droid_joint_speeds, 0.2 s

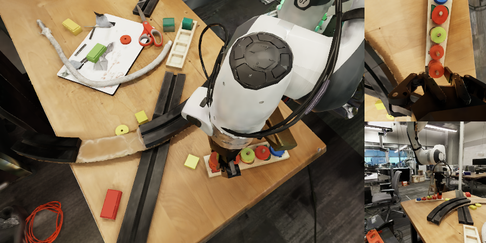R joints 13 28 1 -114 -2 143 47, 594 146 58, -1 0 -100, 52 86 0, 37. Camera 781 219 606, -31 -33 -89, -71 70 -1

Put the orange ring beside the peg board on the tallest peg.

[0.00, 0.01, 0.00, 0.00, 0.00, 0.00, 0.00, 1.00]
